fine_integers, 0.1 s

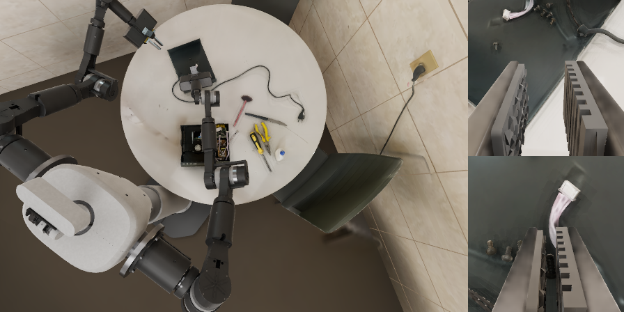R 644 187 48, 47 51 -72, 73 -68 0, 5. L 629 368 139, 5 -71 -71, -100 -7 -1, 15. Camera 298 -293 1338, 10 7 -99, 58 -81 0
64373,18693,4802,-24466,-10595,-9864,453,62939,36796,13856,18286,-17111,7652,1502

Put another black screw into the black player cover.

64092,18949,4577,-24445,-10611,-9820,0,62948,36788,13862,18286,-17113,7651,1482
